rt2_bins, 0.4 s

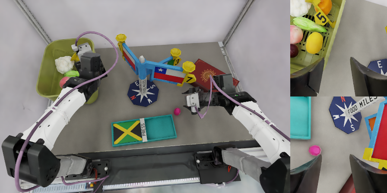R 265 -173 159, 26 80 -55, 86 6 50, 58. L 417 247 220, 82 26 -51, 31 -95 2, 54. Camera -33 32 816, 45 -3 -89, -7 -100 -1

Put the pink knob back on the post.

0 129 115 108 140 158 114 87 136 164 125 134 146 120 98
